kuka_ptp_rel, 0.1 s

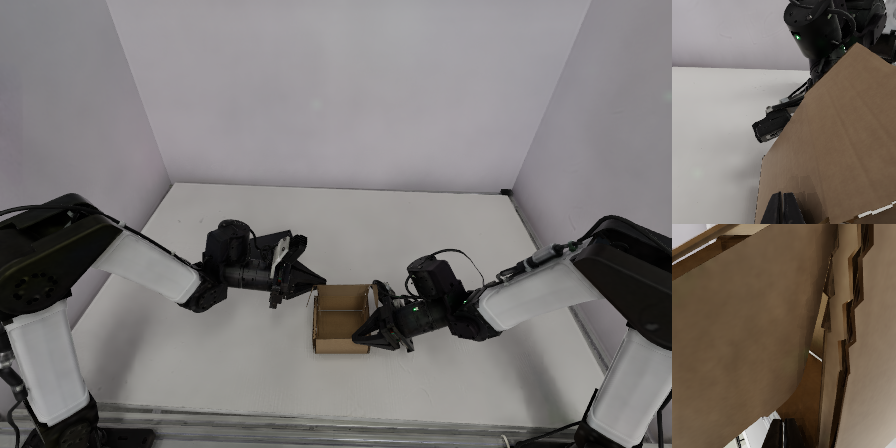R joints 46 102 38 24 -40 62, 193 -44 67, -5 87 -50, 1 -50 -87, 0. L joints -38 106 42 47 48 12, 265 36 140, 5 -98 -20, -100 -5 1, 0. Camera -172 1 675, 75 1 -66, 2 -100 1

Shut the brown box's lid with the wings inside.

L: PTP_REL {A1 -0.33, A2 -0.25, A3 -0.44, A4 -0.07, A5 -0.42, A6 0.23}
